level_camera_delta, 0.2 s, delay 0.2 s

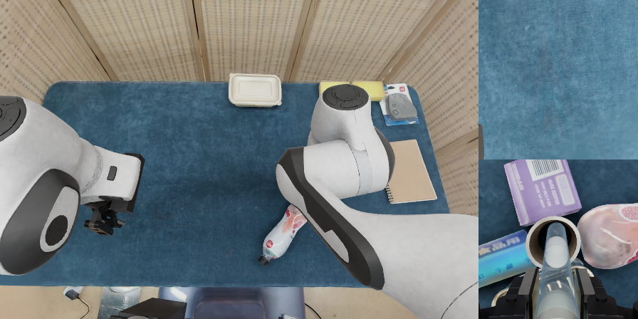R 215 685 192, 13 98 -16, -79 0 -61, 20. L -229 559 119, 2 100 -2, -8 -2 -100, 85. Camera 866, 1 94 35, 100 -1 0

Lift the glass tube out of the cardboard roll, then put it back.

R501508500500500500480
